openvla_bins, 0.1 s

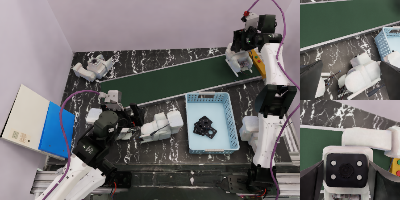R 443 -272 1065, -22 -31 93, 95 -28 13, 65. L -72 39 847, 33 -63 70, 91 0 -42, 92. Camera 968, -5 -52 -85

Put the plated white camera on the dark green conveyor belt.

128 131 135 128 128 128 64 128 128 128 128 128 128 255
